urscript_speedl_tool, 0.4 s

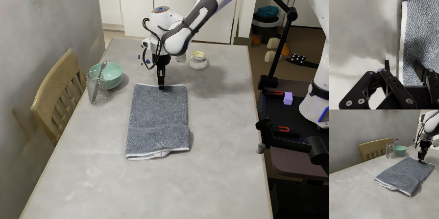R -13 839 1155, 1 100 0, -1 0 -100, 50. Camera 862, 0 65 76, 100 0 0

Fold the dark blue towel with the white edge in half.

speedl(in_tool([0.002, 0.001, 0.010, 0.00, 0.00, 0.00]), a=5)
rq_move(110)
